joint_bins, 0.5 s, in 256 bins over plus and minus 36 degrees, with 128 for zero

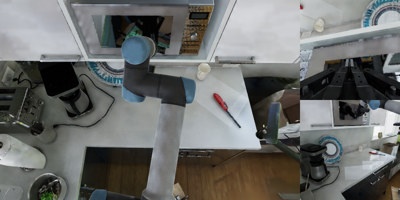R joints -190 -75 54 -114 -93 -177, 734 -9 611, 68 -18 -71, 25 97 0, 1. Camera 176 0 1220, 46 0 -89, 1 -100 0

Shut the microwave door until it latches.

127 122 135 128 129 127 124
